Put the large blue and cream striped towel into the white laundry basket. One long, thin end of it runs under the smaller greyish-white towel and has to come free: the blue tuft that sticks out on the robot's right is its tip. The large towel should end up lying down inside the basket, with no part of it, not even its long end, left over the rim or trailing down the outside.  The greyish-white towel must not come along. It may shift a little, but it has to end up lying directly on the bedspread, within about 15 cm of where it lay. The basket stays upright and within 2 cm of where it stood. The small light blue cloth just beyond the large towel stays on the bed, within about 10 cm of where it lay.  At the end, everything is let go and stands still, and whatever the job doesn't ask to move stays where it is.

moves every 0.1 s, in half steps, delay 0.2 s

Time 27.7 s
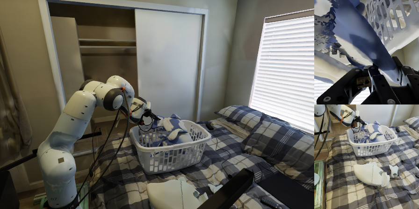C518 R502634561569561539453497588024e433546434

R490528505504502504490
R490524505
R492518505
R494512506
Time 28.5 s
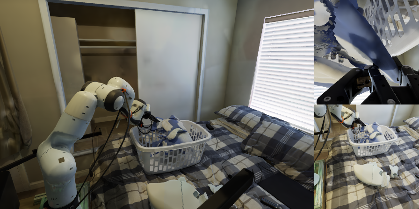C518 R501638561569561539453496588023e434547435

R496506504
R498502502
R500500500500500500479
R502498500500500500481
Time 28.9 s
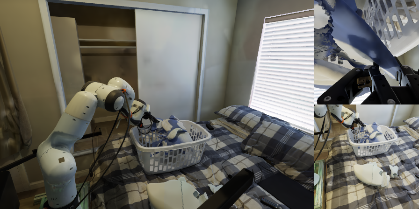C518 R500639562568562539454495588019e434547436

R504498498500500500484
R502498498500500500486
R502498498500498500487
R502498498500498500488
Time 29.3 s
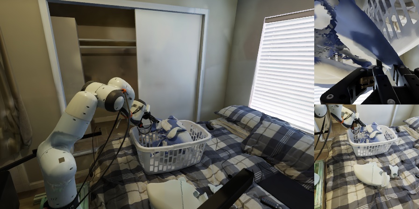C518 R500639562568562539454494588013e434548436

R502498498500500500488
hold
hold
hold
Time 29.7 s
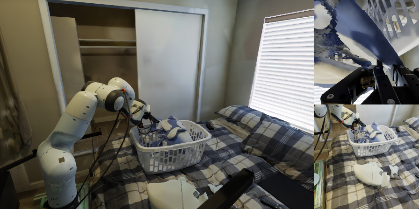C518 R500639562568562540454494588012e434548436

hold
R500500498498500500539
R500500498498500500539
R500500498498500500537
R500500498498500500529
R498502498498500500520
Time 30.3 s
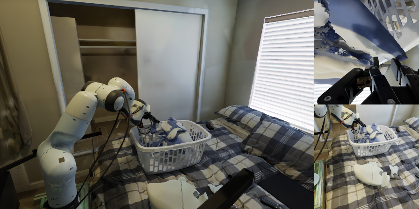C518 R501638562568562540454494588030e434548436

R498502498498500500512
R498502498
R498502498
R498502498
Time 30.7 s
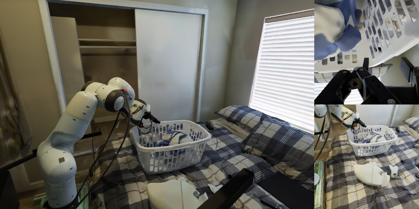C518 R501638562568562540453494588050e434548436

R498502498
R498502498
R498502498
R498502498
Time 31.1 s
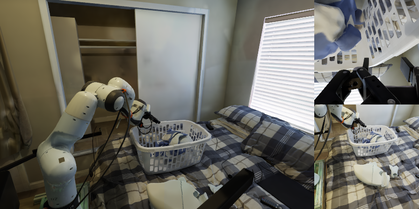C518 R500638562568562540453495588050e433547435

R500502496
R478472478
R457442463
R438412445
R429390428
R432378417
R439378407
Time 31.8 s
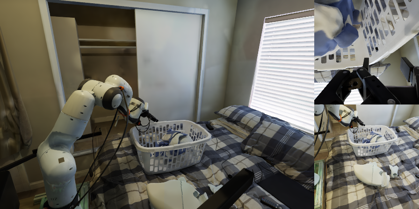C518 R494630560567562541452493588050e429541431

R449378404
R457378404
R463378407
R467376411
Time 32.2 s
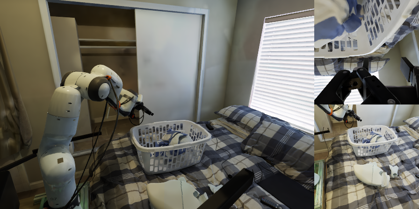C518 R486612551568562540453494588050e418530420

R469376413
R468374415
R477410436
R485446455
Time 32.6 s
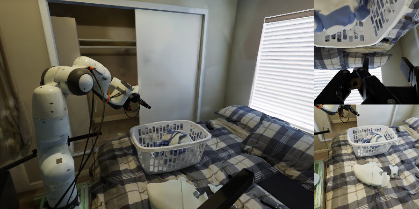C518 R482595541568563538454496589050e406524410

R494478473
R499494486
R503496492
R504492494
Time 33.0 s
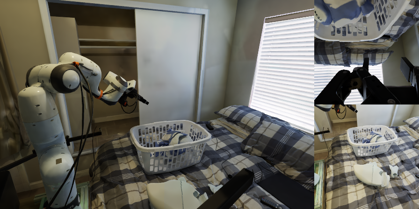C518 R479589536569562538454497589050e399521404

R504490494
R502490496
R498494496
R496496498
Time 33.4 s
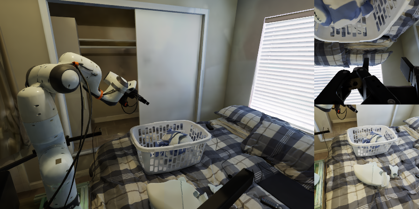C518 R480588536568562539454495588050e399521404

hold
hold
hold
hold
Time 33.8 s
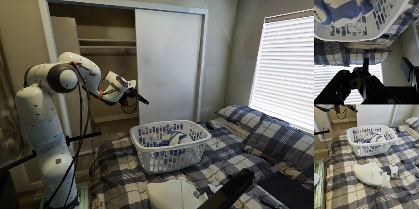C518 R480588535568562539454495588050e398521403

hold
hold
hold
hold
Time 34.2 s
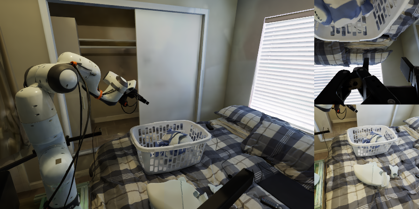C518 R480588535568562539454495588050e398521403

hold
hold
hold
hold
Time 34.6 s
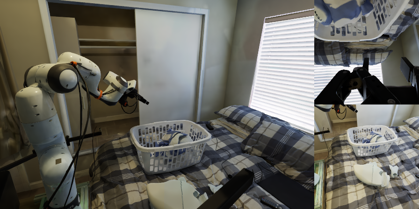C518 R480588535568562539454495588050e398521403

hold
hold
hold
hold
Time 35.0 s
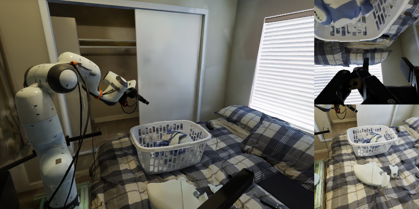C518 R479588535568562539453495588050e398521403

done
